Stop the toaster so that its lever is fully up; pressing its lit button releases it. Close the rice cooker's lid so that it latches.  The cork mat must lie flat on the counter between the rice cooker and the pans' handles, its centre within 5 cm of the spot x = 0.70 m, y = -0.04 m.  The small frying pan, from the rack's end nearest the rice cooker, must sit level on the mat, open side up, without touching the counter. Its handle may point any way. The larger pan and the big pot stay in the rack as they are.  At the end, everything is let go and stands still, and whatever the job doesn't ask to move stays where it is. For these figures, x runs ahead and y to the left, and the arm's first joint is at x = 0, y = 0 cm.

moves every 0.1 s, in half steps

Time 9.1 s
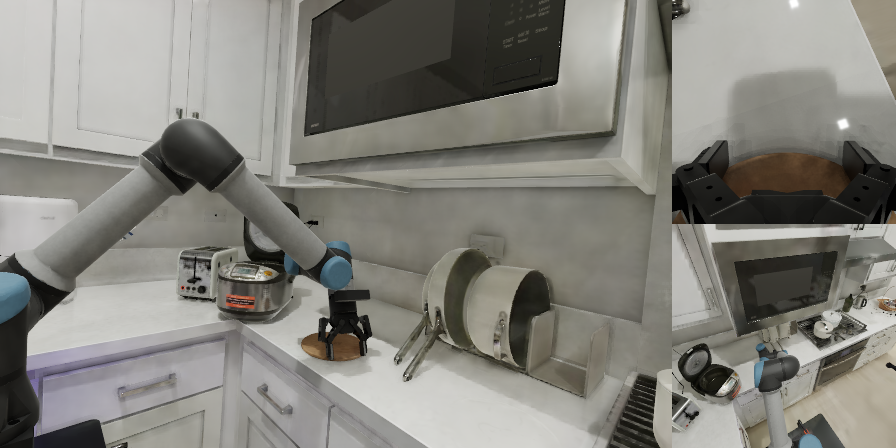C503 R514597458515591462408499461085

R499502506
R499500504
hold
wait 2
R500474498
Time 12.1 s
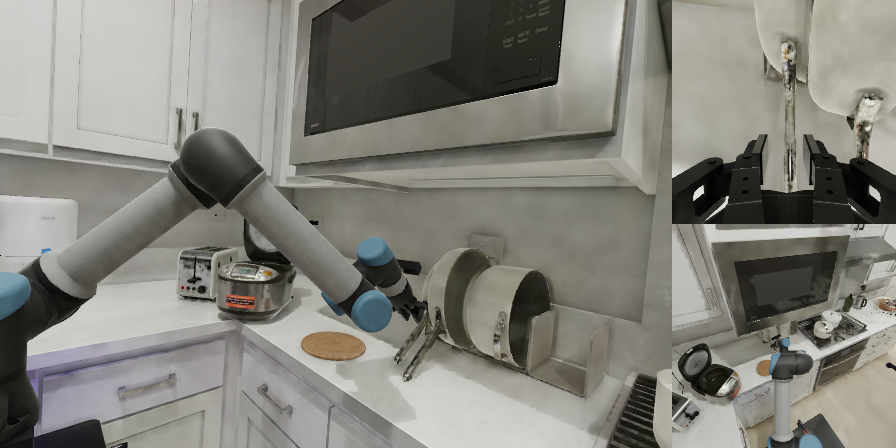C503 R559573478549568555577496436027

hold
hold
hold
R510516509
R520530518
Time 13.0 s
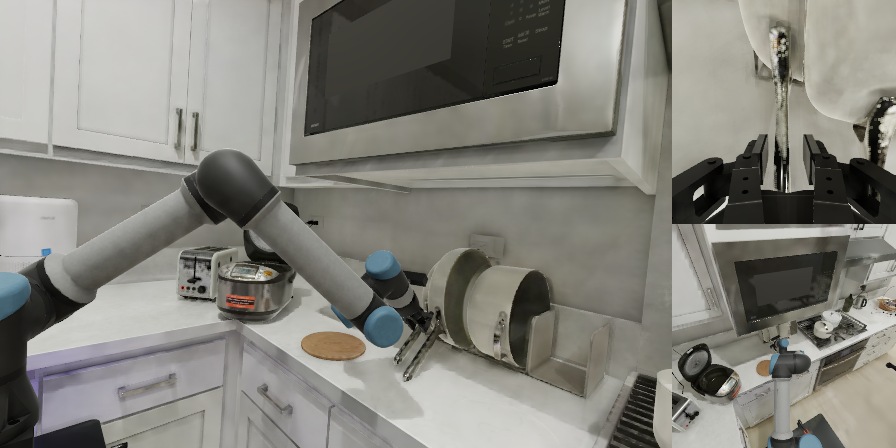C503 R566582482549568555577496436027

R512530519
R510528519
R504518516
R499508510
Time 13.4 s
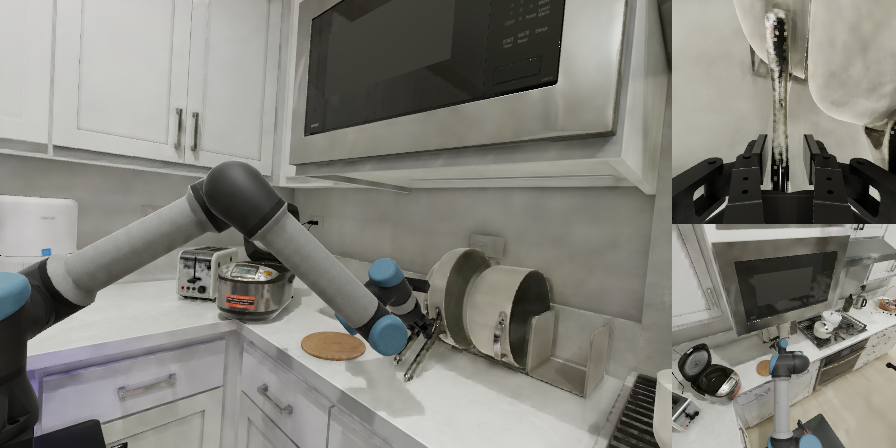C503 R568586484549568555577496436027

R496502507500500500472
R497500505500500500472
R499500506500500500475
R497500505500500500488
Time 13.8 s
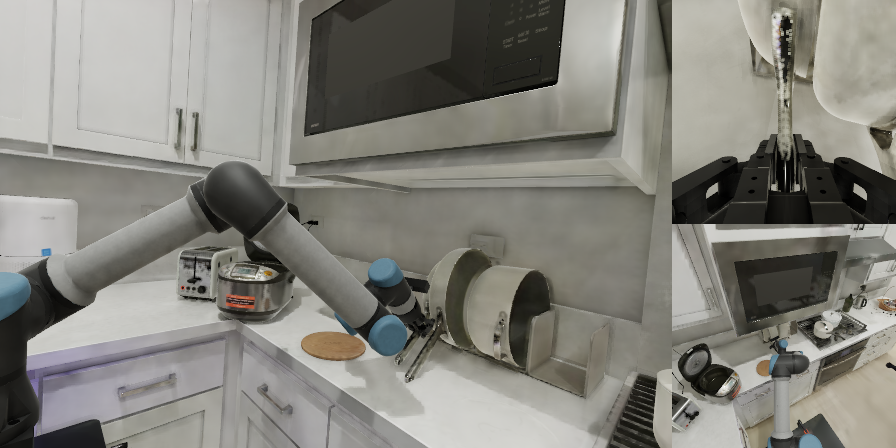C503 R567586485549568555577496436012

R497500503500500500488
R497500503500500500488
hold
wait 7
R497480497
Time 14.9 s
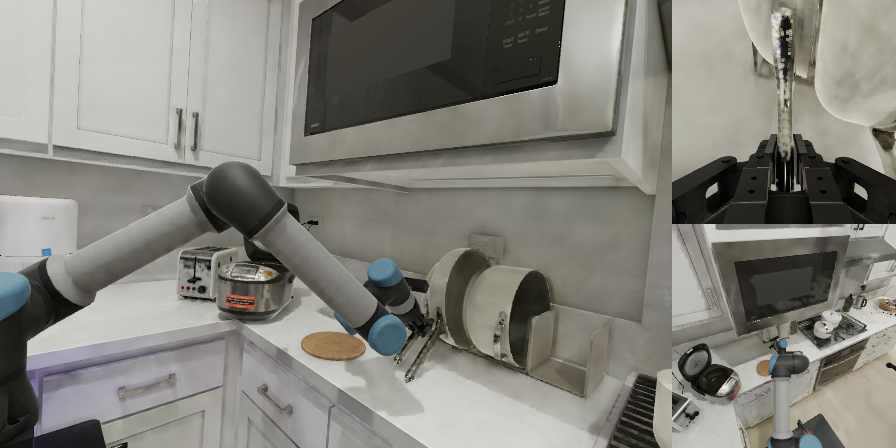C503 R567586485549568555577496436012

R491460494500500498490
R488438491503500497490
R490430489503500495490
R494420492506500493490
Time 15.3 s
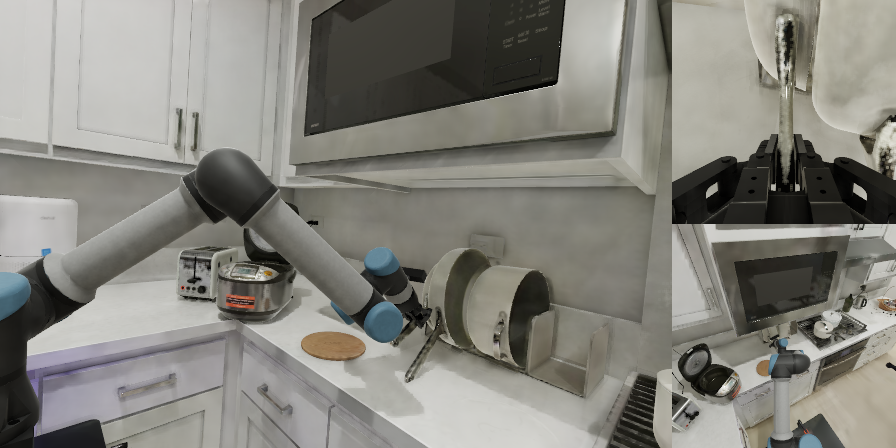C503 R565577484550567555577496436011

R494416492508498494490
R497414495510498492490
R499416496510498492490
R502420500509500490490
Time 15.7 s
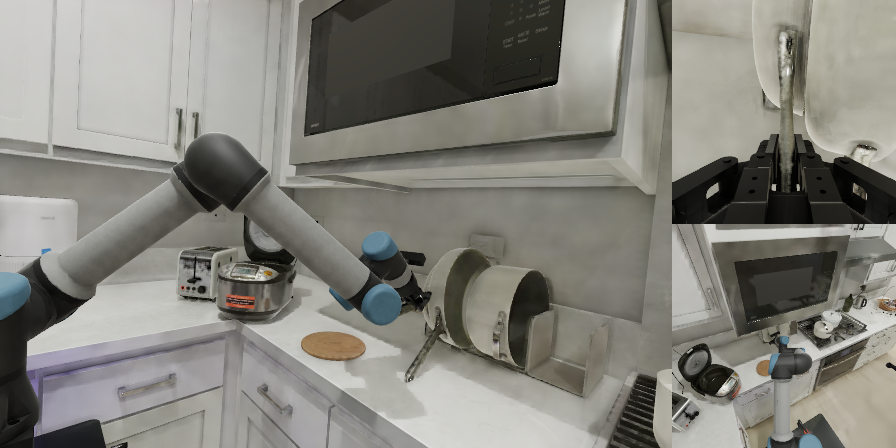C503 R563565483552562559577497436011

R504422501508500492490
R504428499506500491490
R502432499506500493490
R501436496505500495490
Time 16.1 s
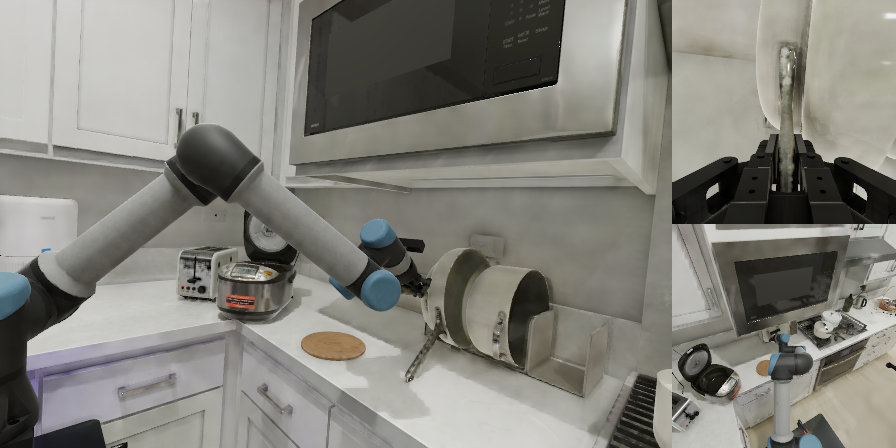C503 R563556484553559561577497436012

R501436494505500495490
R501438494503498495490
R501438494504500493490
R501454494503500495490
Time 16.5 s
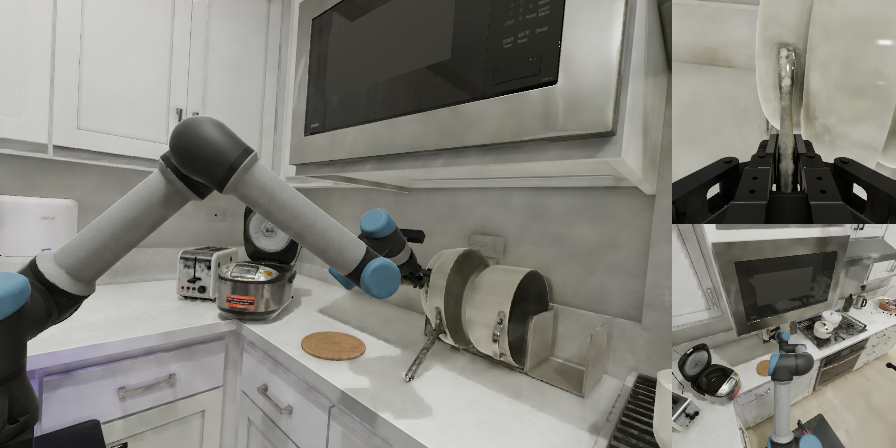C503 R562549483553558562577498436011

R503464495503500495490
R505474495
R507476498
R507476498
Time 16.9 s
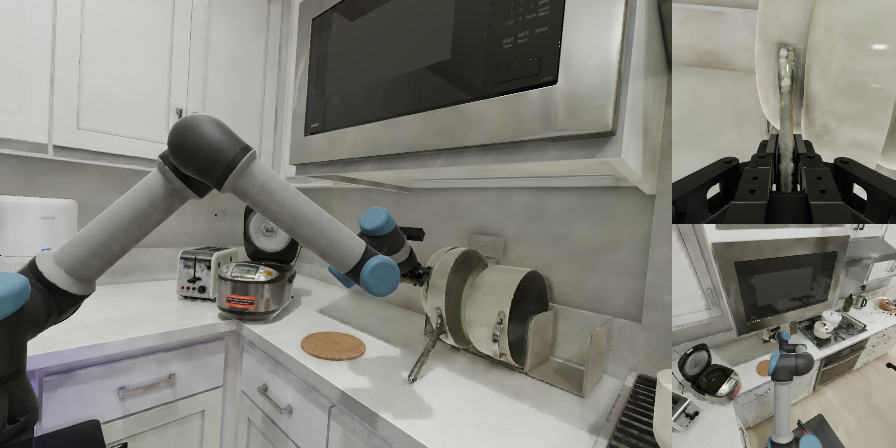C503 R562548483553558562577498436011

R507476498
R505482497
R503488497
R503492497
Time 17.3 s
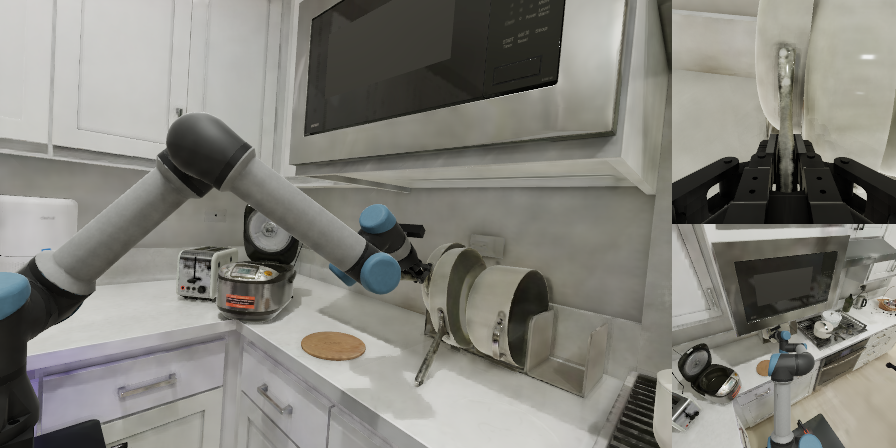C503 R562546483554557562577497436011

R503494497
R503498497
hold
hold
R485500484
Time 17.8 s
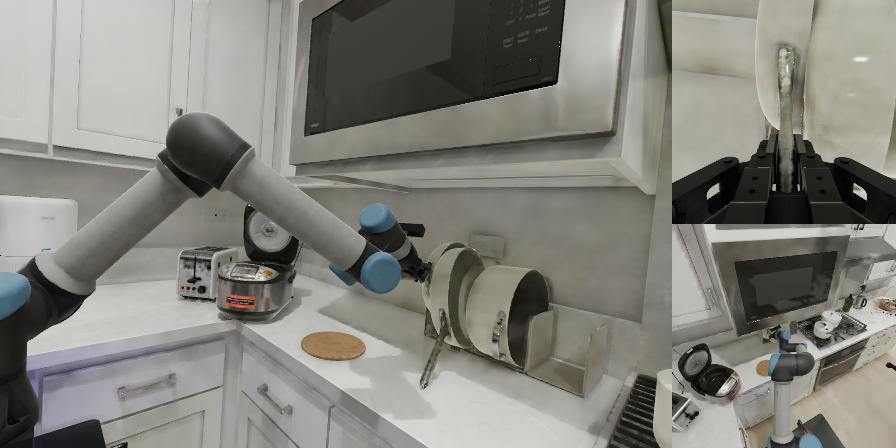C503 R562546483554556562577497436011

R469500469
R445500449
R435500440
R426500434
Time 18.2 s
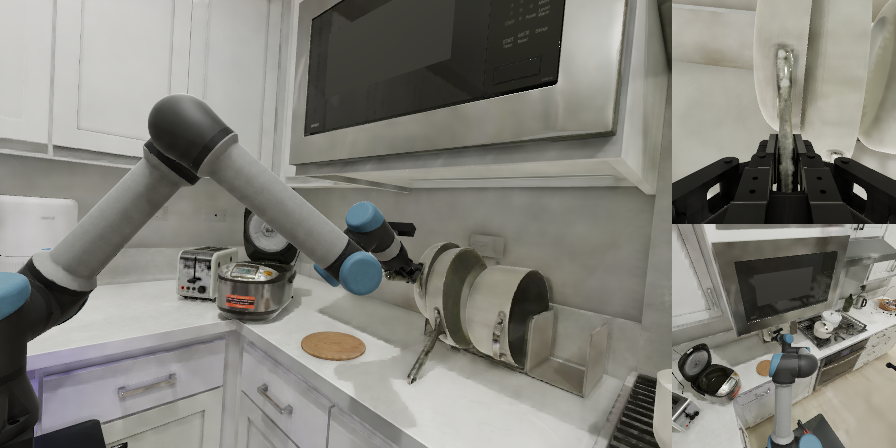C503 R553545474554556562577497436011

R425500436
R423500435
R423502435
R422502435
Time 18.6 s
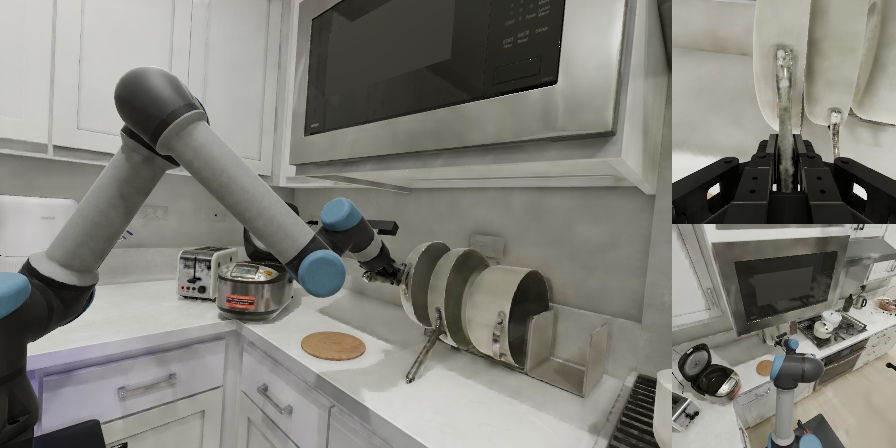C503 R540544462555556562577496436011

R423502437
R418504440498498500490
R417504444497498497490
R405506458489498487490
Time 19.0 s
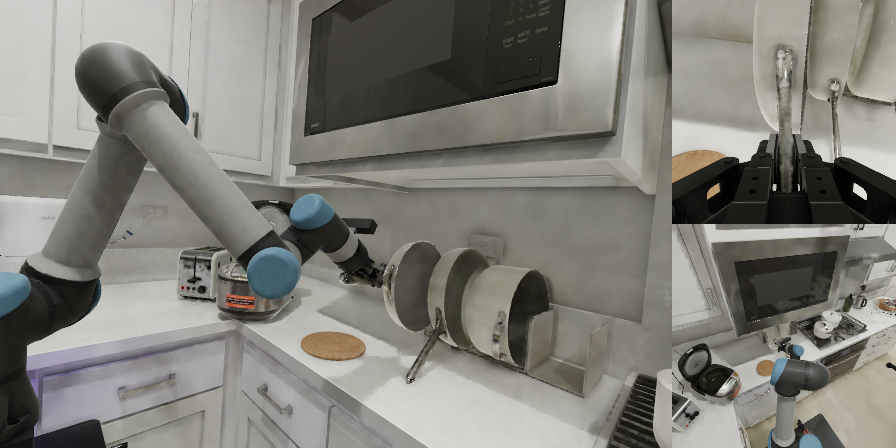C503 R526544450556556561577494436011

R398506472483496477490
R391510491474494465490
R391512506471492458490
R398518511468492455490
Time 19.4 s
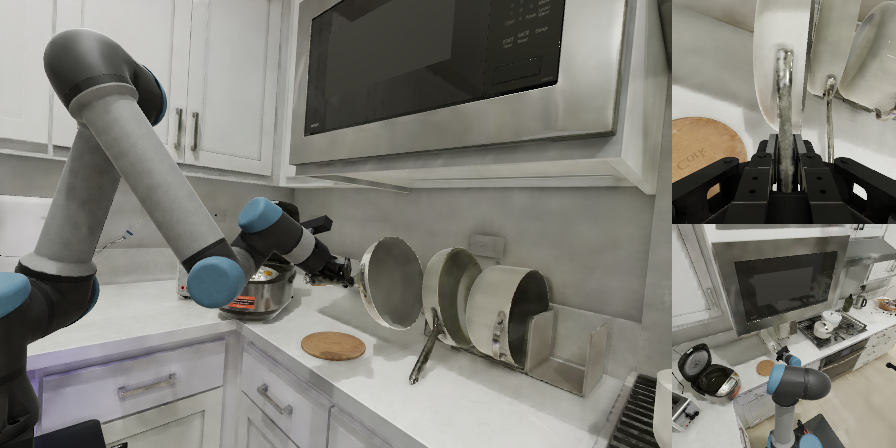C503 R508545448567551554574466441011

R407522510466490454490
R421530503464490454490
R430536501464490454490
R439544497464492454490
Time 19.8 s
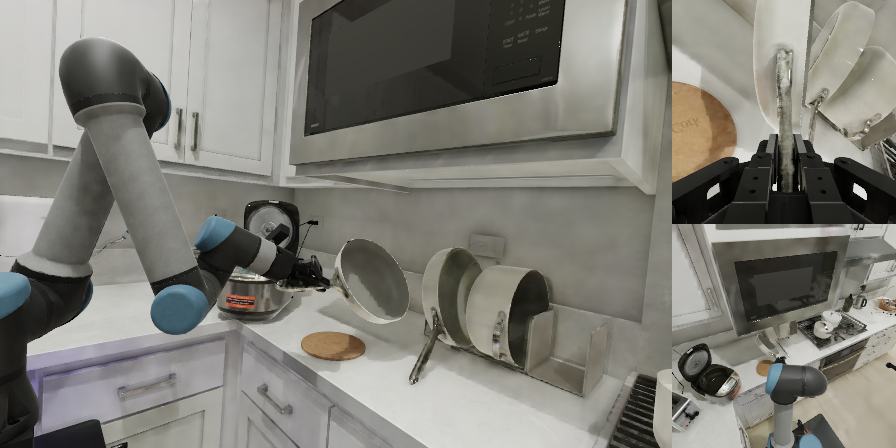C503 R495548447578540548560434456011

R445546496464490456490
R450548494464490456490
R452548494464490456490
R451548492464492456490
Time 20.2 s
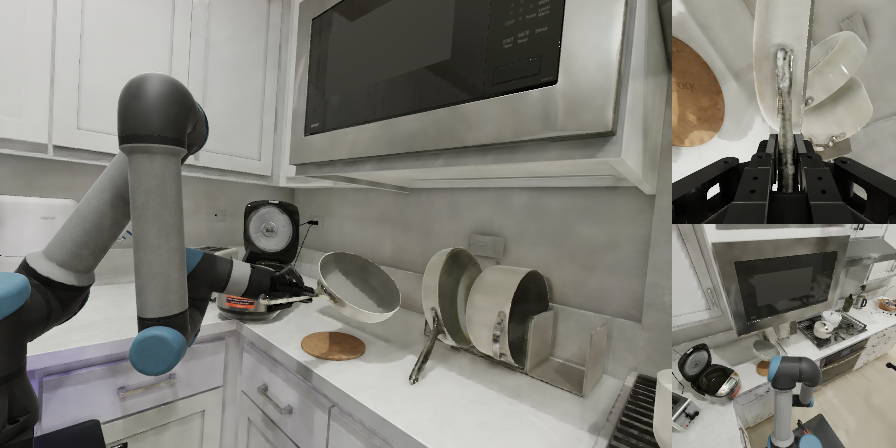C503 R487554445586525544538411476011

R452548492464490456490
R453550490464490456490
R452554492462490455490
R461566492469492467490
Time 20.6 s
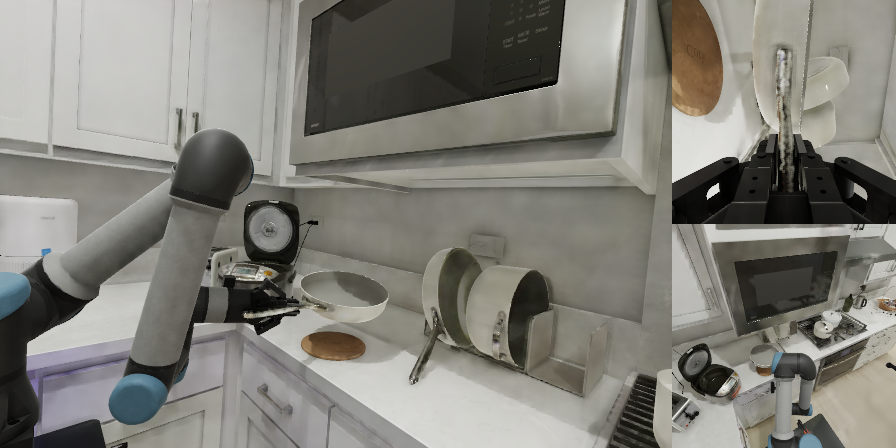C503 R479562443589509545510401500011

R470574495477494478490
R484578498487496493490
R491574502494498499490
R497560503499500506490
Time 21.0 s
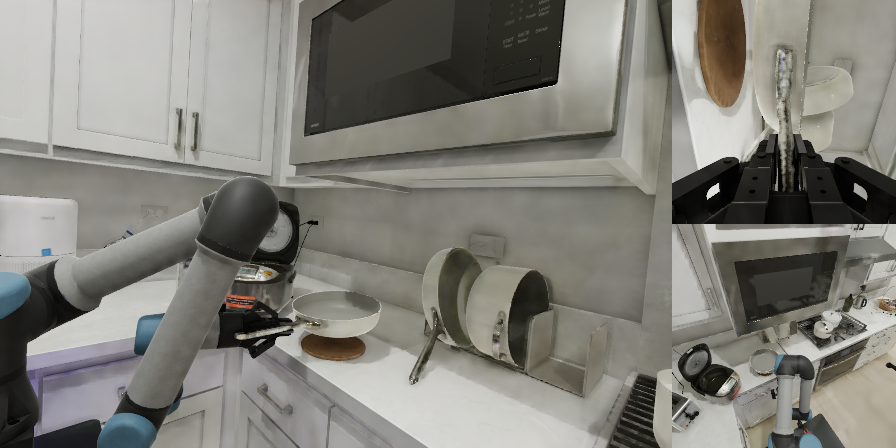C503 R477573442589506546502400508011

R497548503499500506490
R495534503498500508490
R495532503498498508490
R495530505498498510490
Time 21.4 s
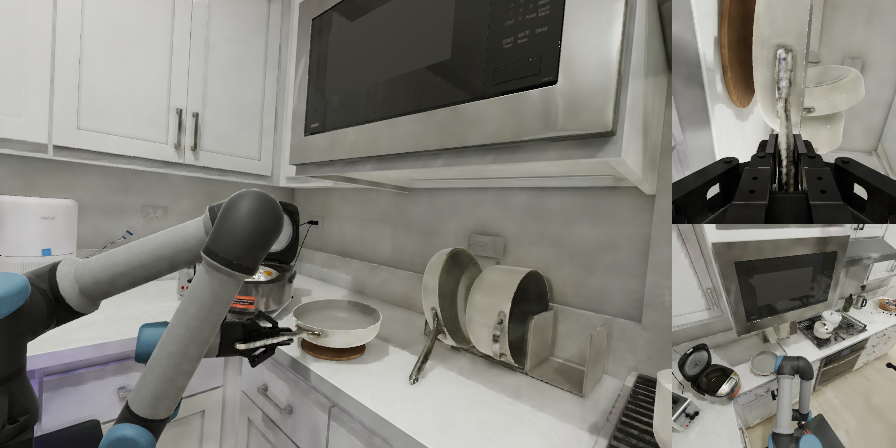C503 R477578442588508546505400509011

R495532505496498507490
R495530505496500507490
R495530503498500508490
R493522502498500508490
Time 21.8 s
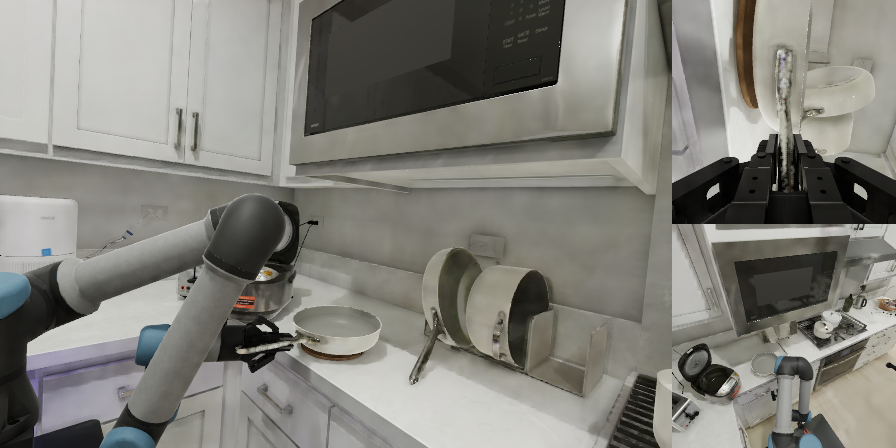C503 R477582442588511546507401510011

R493516502
R493510504
R495510505
R493510504
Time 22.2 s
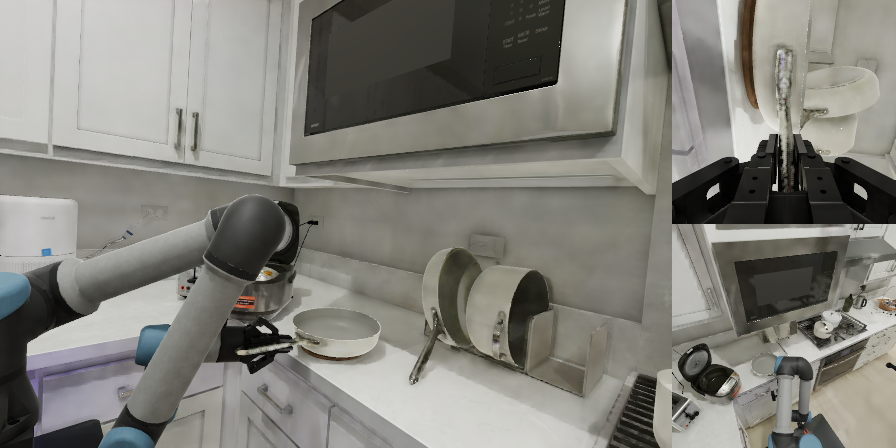C503 R477583442588512546508401511011

R495506503
R496504501
hold
hold
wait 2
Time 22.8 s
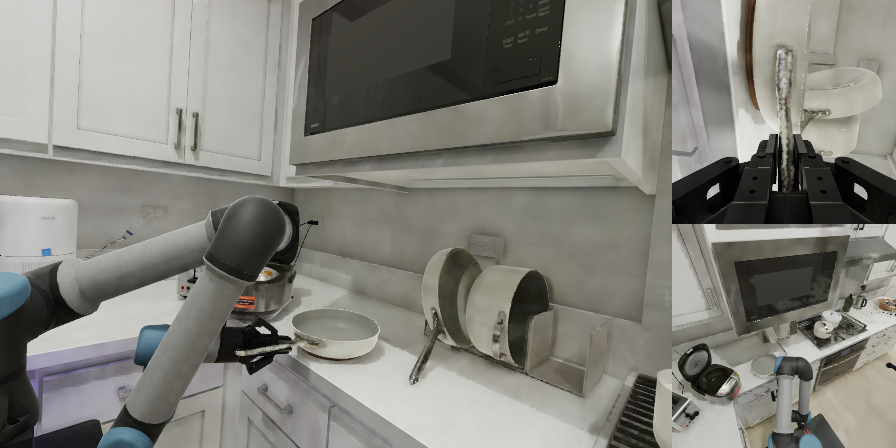C503 R477583443588513546509401511011

R500502500500500500530
R500500500500500500530
R500500500500500500530
R500502500500500500519
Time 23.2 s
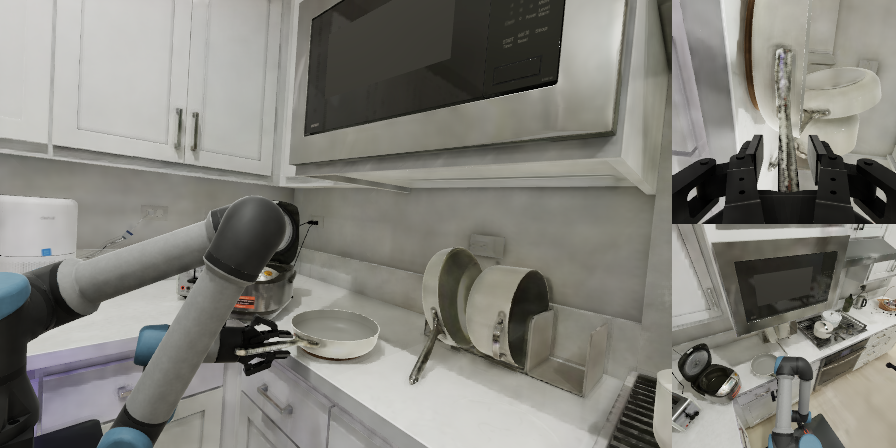C503 R476583443588513546509401511038

R500502500500500500508
hold
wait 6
R486500515
R469500531
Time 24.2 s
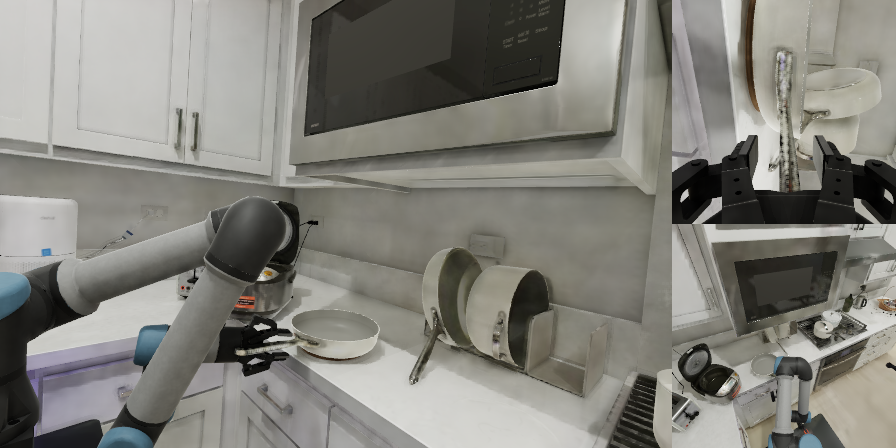C503 R475583444588513546509401511042

R451496545502500500500
R445492548504500501500
R447448538520502511500
R453408529532504519500
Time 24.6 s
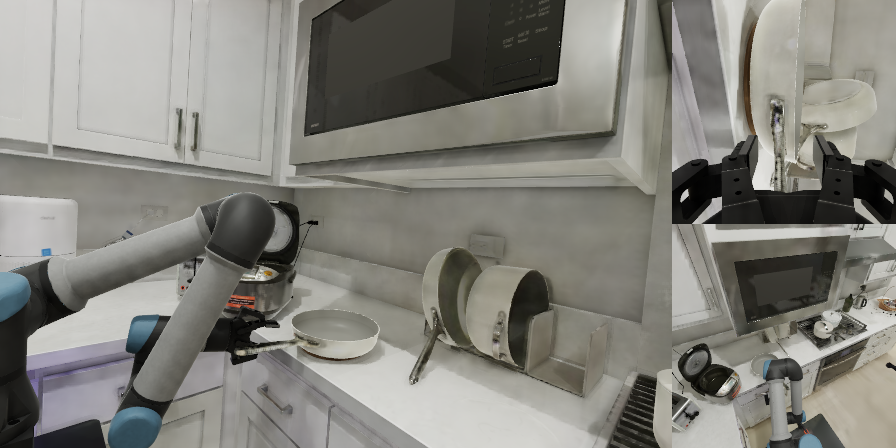C503 R466579452588514546513401504042

R452374527546504532500
R448374536546502538500
R440382549545496551490
R438396557540492555490
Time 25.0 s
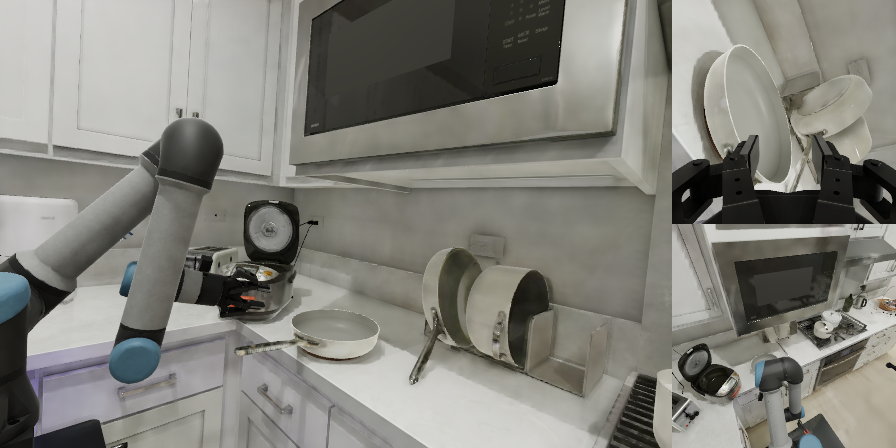C503 R457558459583523551539411478036

R433408561536488561484
R432412563534486560492
R432414565534484562486
R434416566534484562492
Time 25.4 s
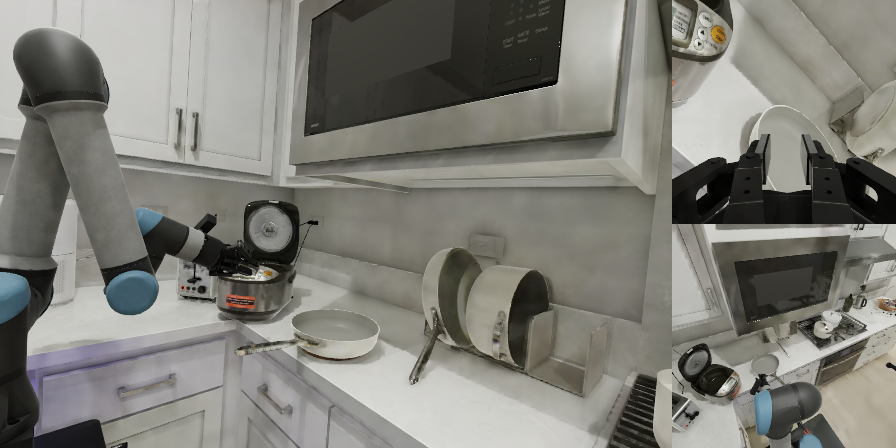C503 R445543470565541565572439467020

R432414565534486562485
R432414565534486560493
R434416564532486560488
R439420563533486558494
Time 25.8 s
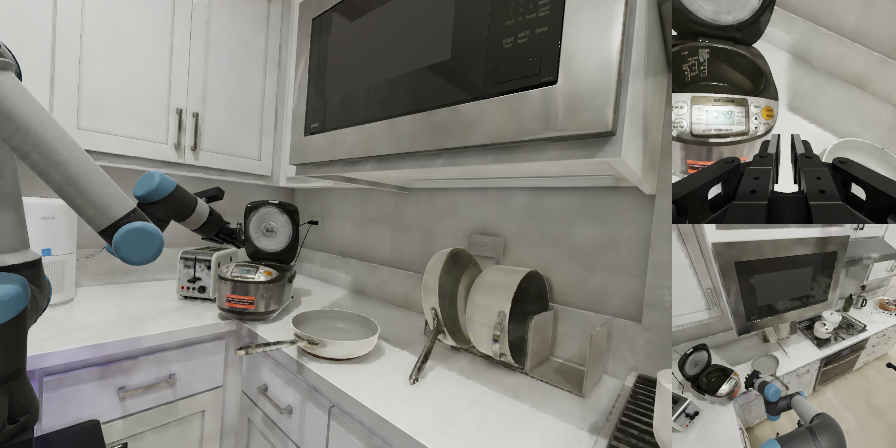C503 R432528482541546579591479465006

R453436548526488546490
R464452536518492534500
R483474516509496515500
R494486507505500505500
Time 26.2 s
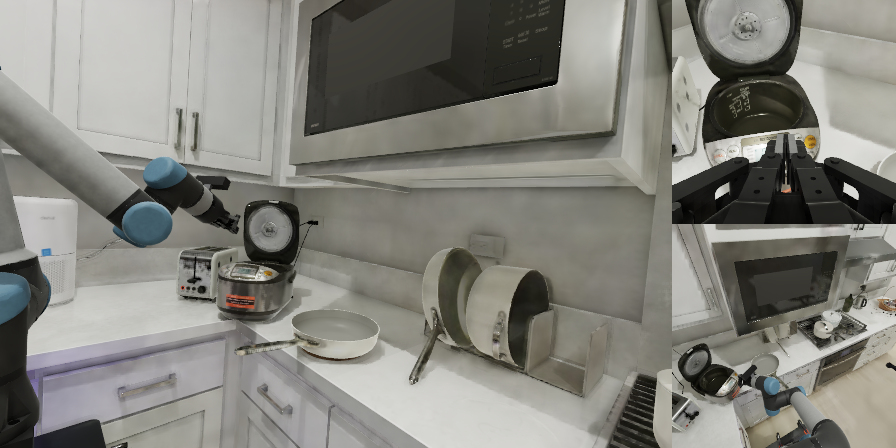C503 R426520488528544585595500469001

hold
hold
hold
hold
R503490521498500501499
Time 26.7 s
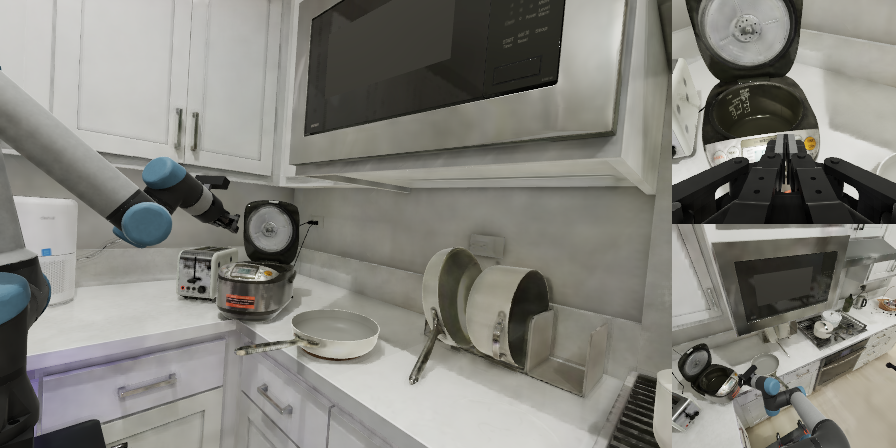C503 R427520488528544585595500468001

R505480545495502503499
R510462585493504504499
R512452608491506504499
R513442629489506503499
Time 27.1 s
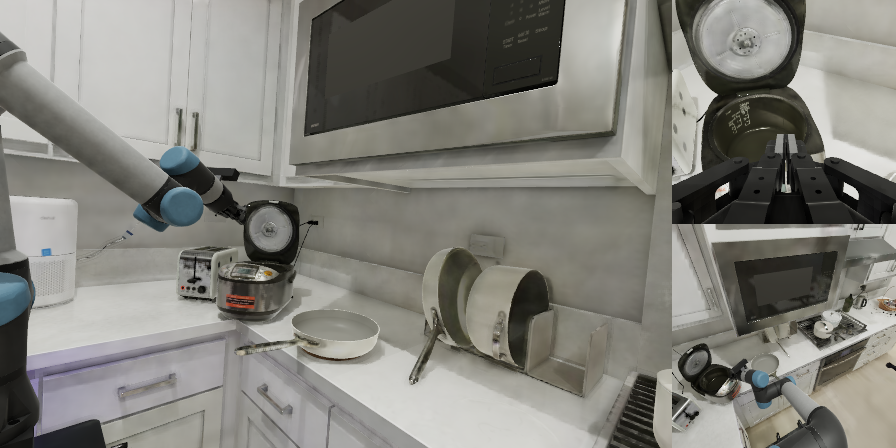C503 R428513503530548582594501466001

R512440633487506503499
R511440635488506505499
R511440637488506505499
R513440637488506505499
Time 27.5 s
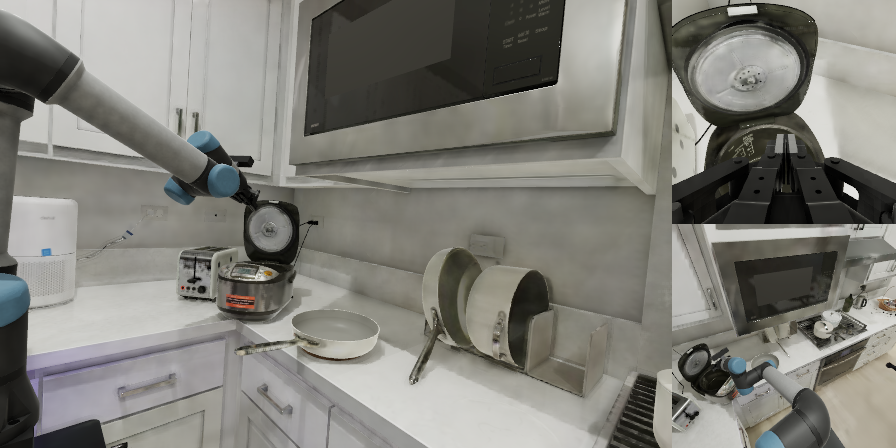C503 R431502528531555577593501462001

R513440637486506505499
R513442635488506505499
R511444635488506505499
R512454633489506503499
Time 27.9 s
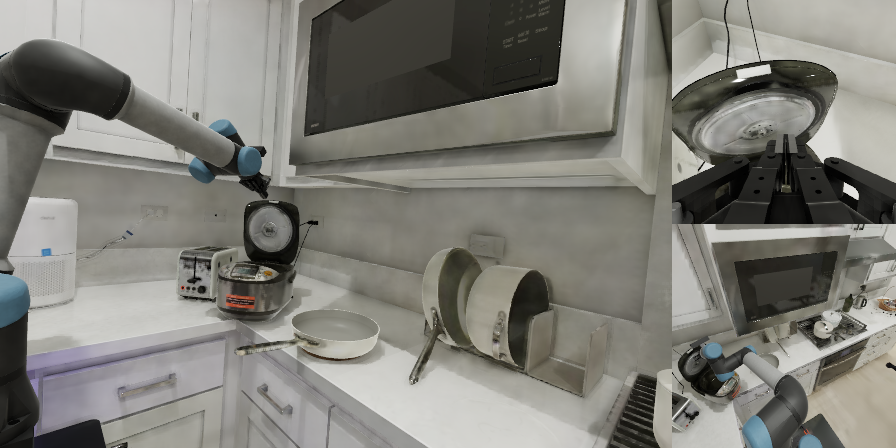C503 R434491552532562572591500459001

R512460633489506503499
R514476633491504504499
R514482631490504506499
R515494630490504506499
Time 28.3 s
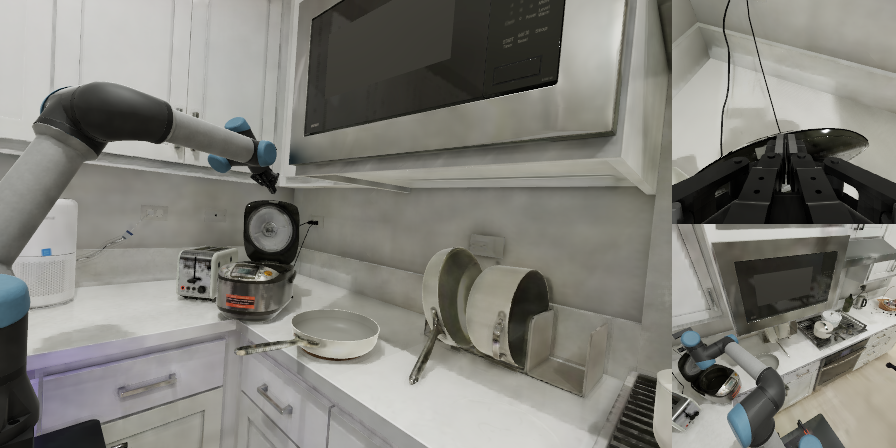C503 R437486576533567567590500456001

R513498629491504504499
R512522608493504502499
R509544589493502502499
R503572546493502504499
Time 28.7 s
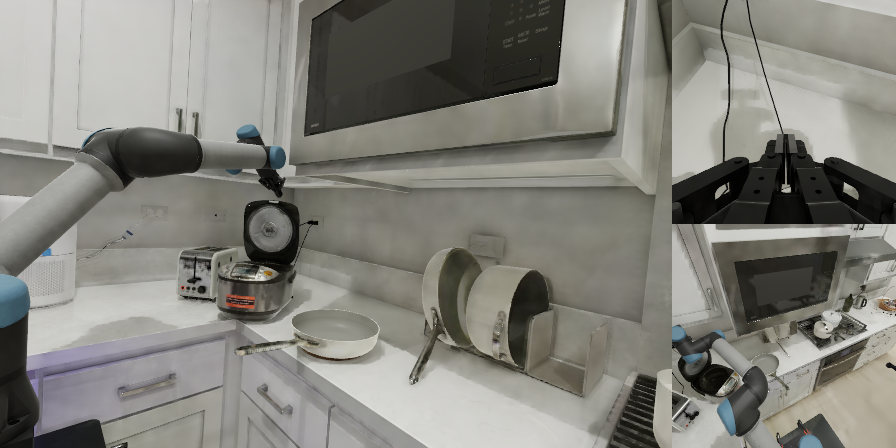C503 R439490594533571563589500454001

R499580520495500503499
R493566471493500504499
R489540446493500504499
R487520420488500505499
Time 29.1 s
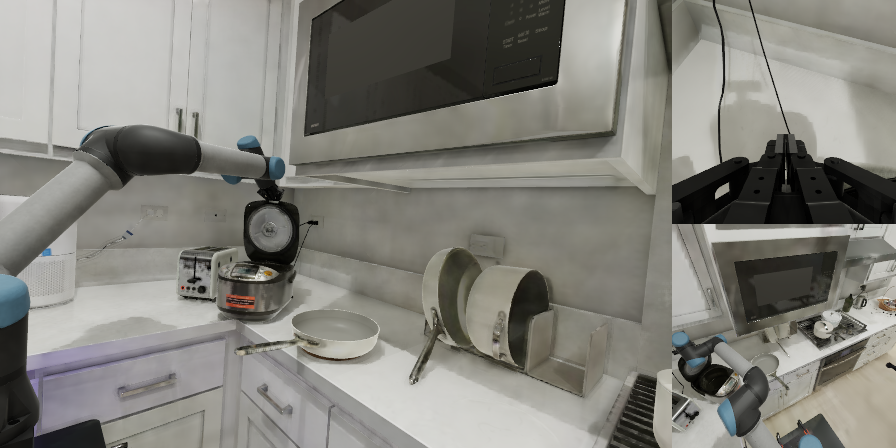C503 R438501589531575559589500454001

R488516417488500505499
R486526408483498508499
R486530402483500510499
R486542400481500510499
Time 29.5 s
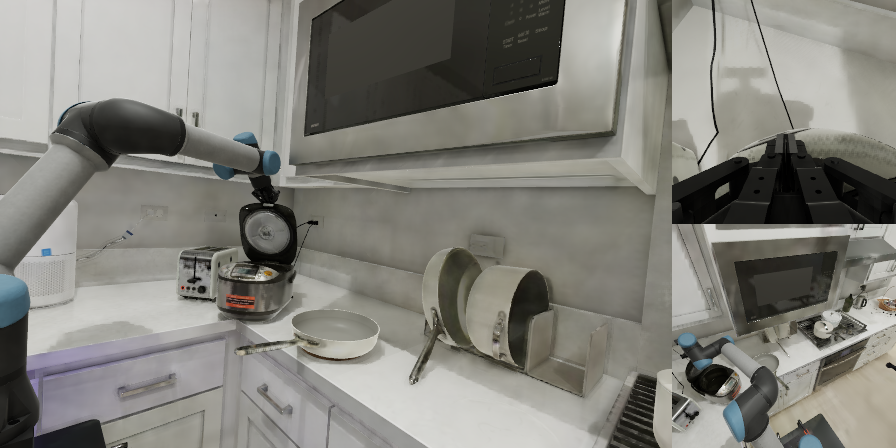C503 R436506573527581552589500454001

R488548402481500510499
R488562408481500510499
R489568413481500510499
R489580421481500510499
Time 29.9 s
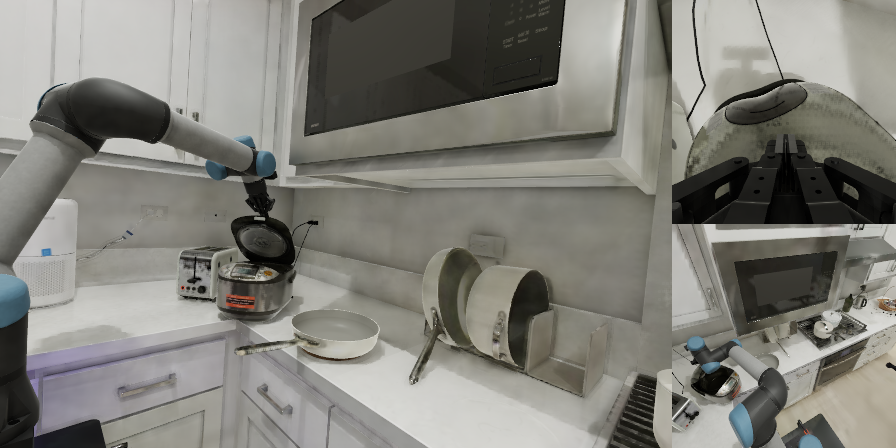C503 R433516557522588542589500454001

R490584425479500511499
R491584436481500512499
R493580445481500510499
R494574457486500507499
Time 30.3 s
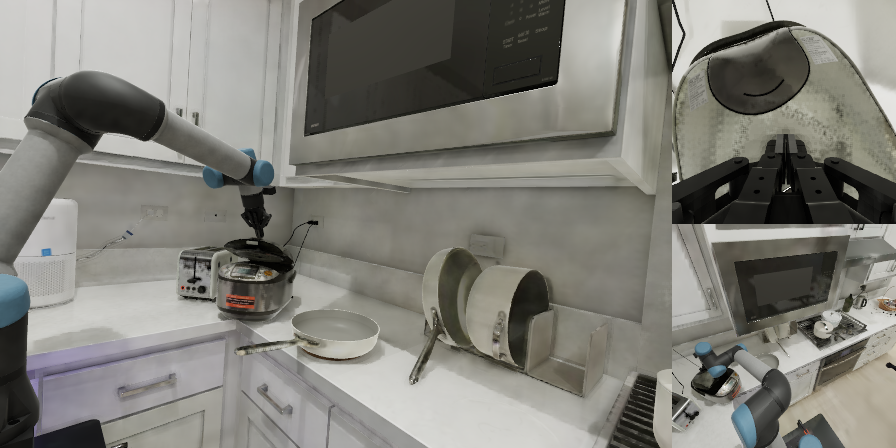C503 R432531546516593532589500454001

R495568464486500507499
R497554472493500504499
R500542477
R500530484
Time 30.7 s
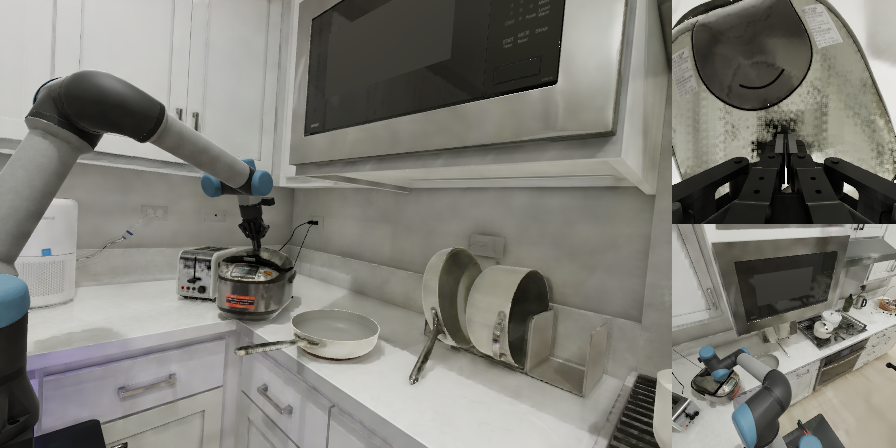C503 R431540542514595528589500454001

R500524485
R500522485
R501522486
R501520488
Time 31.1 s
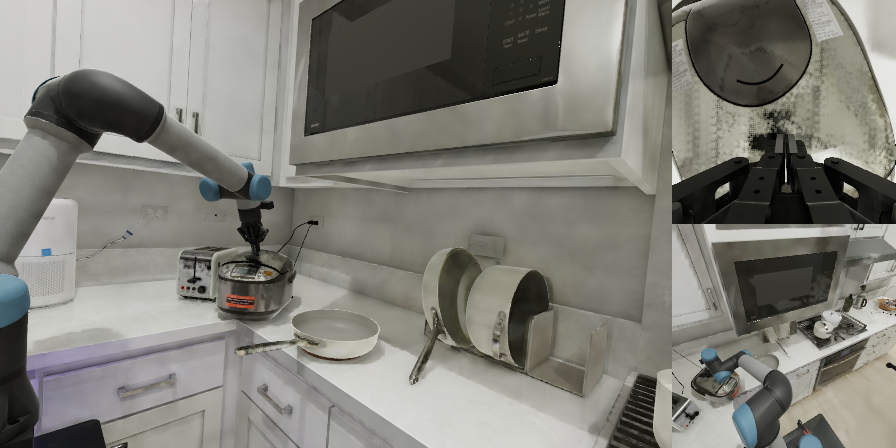C503 R431543540514595528589500454001

R501518488
R501512490
R502510492
R501510494
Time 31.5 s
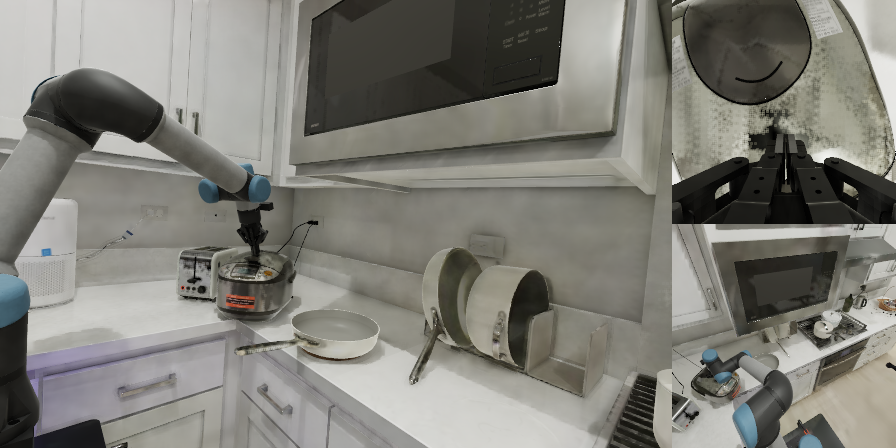C503 R431543539515595528589500454001

R501508494
R501508494
R501510494
R501510494
R501508494
R501508494
R501510494
R501508494
R501508494
R501510494
R501510494
R501512494
R501512494
R501512494
R501512494
R501512494
R501512494
R501512494
R501512494
R501512494
R501512494
R501512494
R501512494
R501512494
R501512494
R502494500
R502474509
R503464513
R502464515
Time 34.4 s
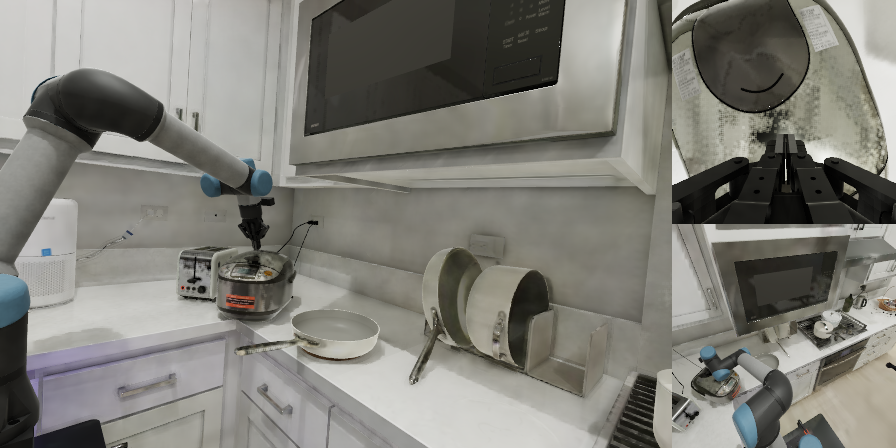C503 R431538541514595528589500454001

R501480511
R499492506
R498504501
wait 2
R475494494505496497499
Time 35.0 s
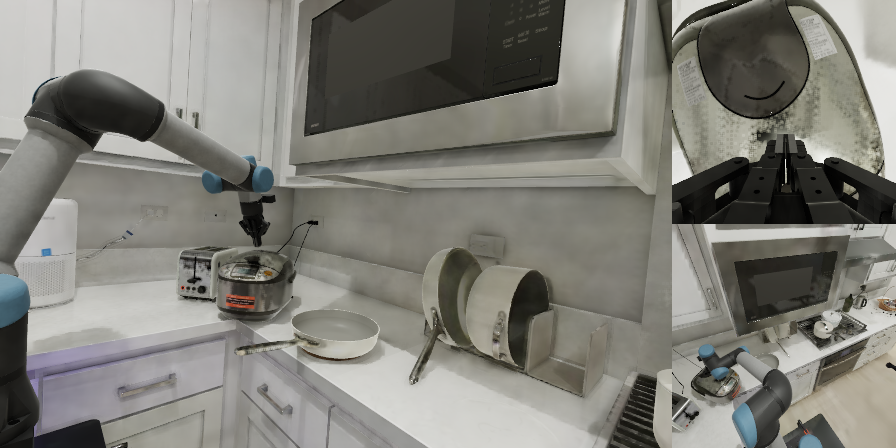C503 R431537542514595528589500454001

R452488486512494495499
R408480473523488489499
R385474467530486487499
R359492469534484486499
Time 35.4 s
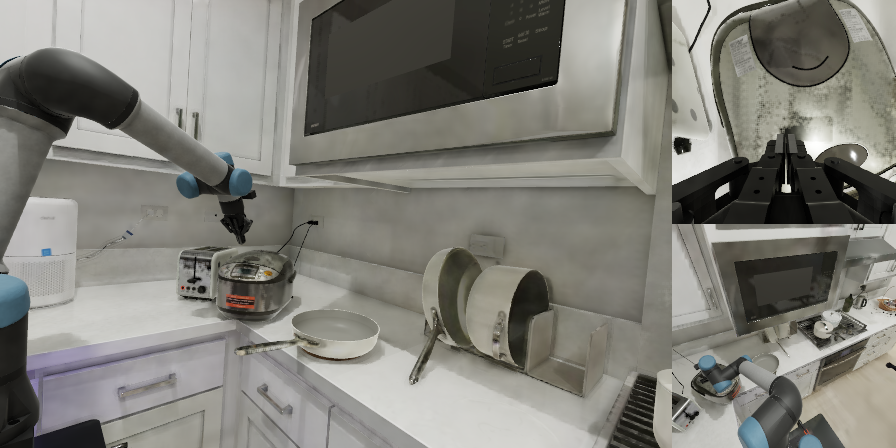C503 R415534537518589542592500460001

R356512474534486486499
R354542482532486487499
R357552485530488489499
R363566494529488491499
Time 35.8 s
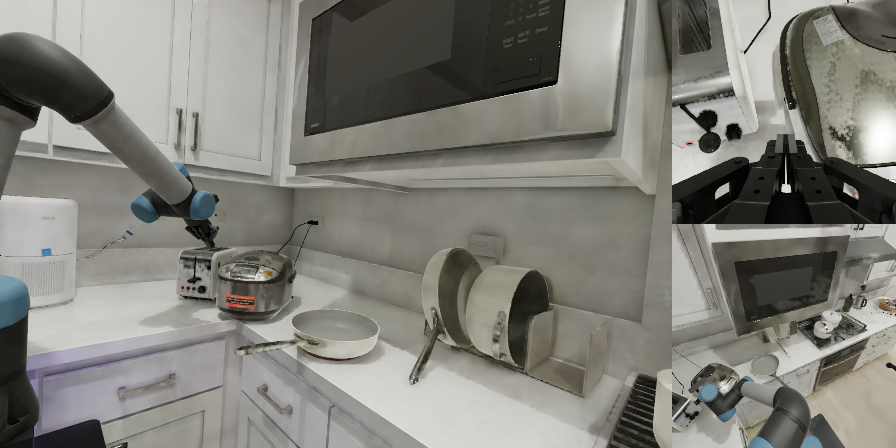C503 R389541534520577560595500468001

R368576500529488491499
R383596514525488492499
R397608525520490493499
R419622542516492496499
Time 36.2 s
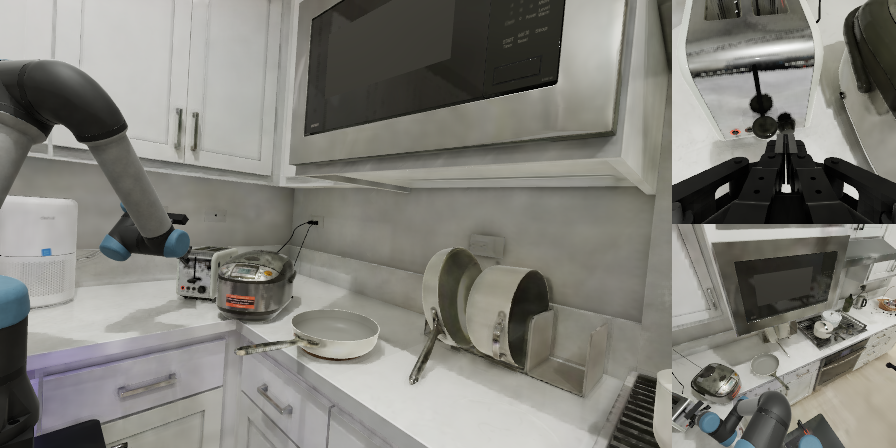C503 R369558537519566573597500475001

R434630549513494497499
R449628553511494497499
R456620551509496496499
R467588539507496498499
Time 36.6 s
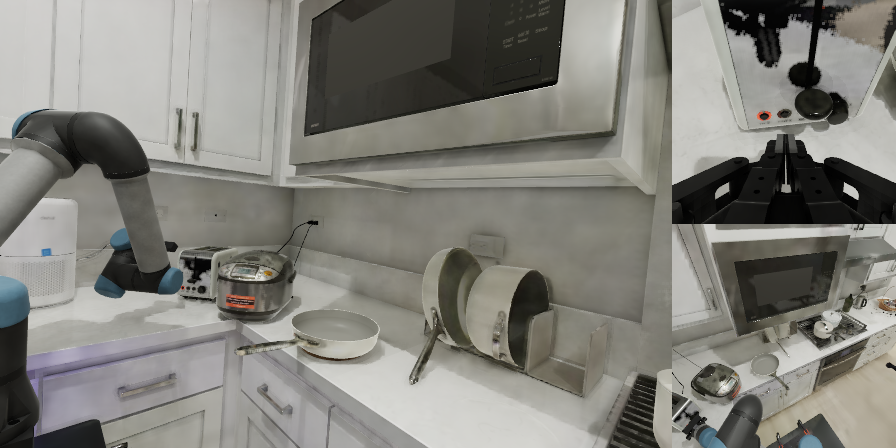C503 R359580546518560578598500478001

R476566529504498499499
R488530515
R494514507
hold
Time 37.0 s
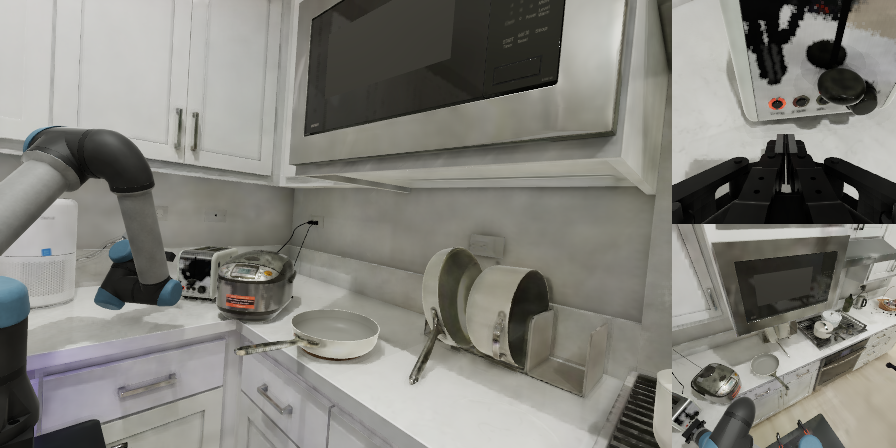C503 R357586549517559579598500479001

hold
R500502515
R499506527
R500506531
R500506525
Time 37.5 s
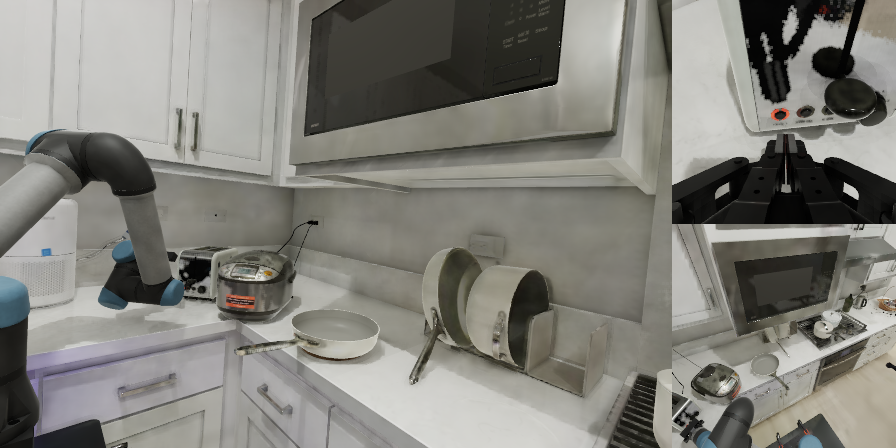C503 R357587553517559579598500479001

R501502519
R500502516
R500502515
R500502516
